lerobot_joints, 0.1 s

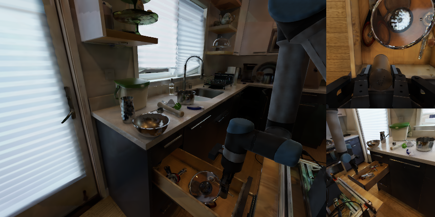R joints -183 -53 148 -186 -90 -3, 327 118 -127, 1 0 -100, 0 -100 0, 30. Camera 255 604 367, 62 -70 -34, -75 -66 1
{"j1.pos": -182.7, "j2.pos": -53.2, "j3.pos": 148.5, "j4.pos": -185.8, "j5.pos": -90.1, "j6.pos": -2.5, "grip.pos": 36}

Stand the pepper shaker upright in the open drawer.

{"j1.pos": -181.5, "j2.pos": -52.9, "j3.pos": 150.3, "j4.pos": -187.2, "j5.pos": -89.8, "j6.pos": -1.4, "grip.pos": 0}
